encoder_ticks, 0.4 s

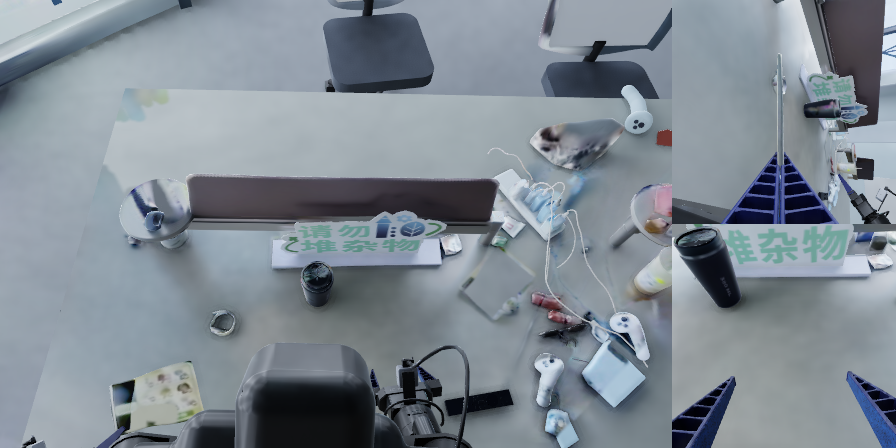R joints 47 -21 14 -143 -8 30 -87, 251 -213 132, 82 14 -55, 15 -99 -2, 103. L joints 53 22 35 -96 131 72 126, 109 390 157, 84 -39 -38, 22 -40 89, 4. Camera -23 -46 1301, 49 -2 -87, 0 -100 2
2583,1807,2205,416,1958,2389,1054,103,2646,2302,2443,961,3542,2867,3484,4

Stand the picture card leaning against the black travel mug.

2583,1807,2205,416,1958,2389,1054,103,2601,2344,2433,889,3497,2882,3541,0
